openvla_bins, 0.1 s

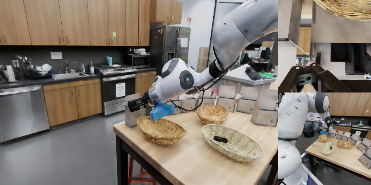R -12 66 800, -53 33 78, -77 20 -60, 72. Camera 423, 1 -95 -31

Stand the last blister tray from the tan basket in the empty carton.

128 129 127 127 129 127 180
